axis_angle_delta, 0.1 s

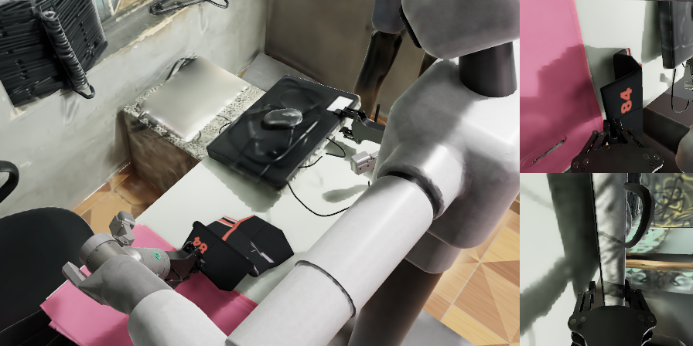R 326 -212 68, 98 3 -21, 21 1 98, 45. L 295 325 111, -3 -59 -81, -6 -80 59, 9. Camera -109 616 1002, 40 -48 -78, -77 -64 0

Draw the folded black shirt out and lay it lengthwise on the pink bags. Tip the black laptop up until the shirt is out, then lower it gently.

right position: -0.3 0.1 -1.1; rotation: 0.60 -0.80 0.01 0.4; gripper: 3.0
left position: 0.2 3.3 0.1; rotation: 0.34 0.26 -0.91 1.2; gripper: 0.0
